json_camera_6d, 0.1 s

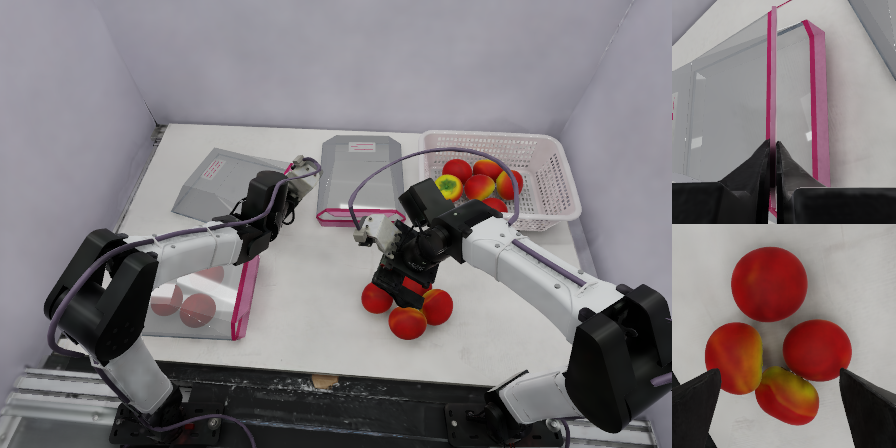R 137 113 800, -36 40 84, 36 -77 53, 87. L -139 -60 913, 7 -48 88, 77 58 26, 3. Camera 838, -3 -57 -82
{"right": {"position": [0.137, 0.113, 0.800], "rotation": [-0.860, -0.492, -0.137, 0.357, -0.771, 0.527], "gripper": 0.087}, "left": {"position": [-0.139, -0.060, 0.913], "rotation": [0.633, -0.657, -0.409, 0.771, 0.584, 0.256], "gripper": 0.003}}

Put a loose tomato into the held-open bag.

{"right": {"position": [0.137, 0.113, 0.800], "rotation": [-0.860, -0.492, -0.137, 0.357, -0.771, 0.527], "gripper": 0.087}, "left": {"position": [-0.143, -0.078, 0.881], "rotation": [0.398, -0.795, -0.458, 0.891, 0.454, -0.013], "gripper": 0.000}}
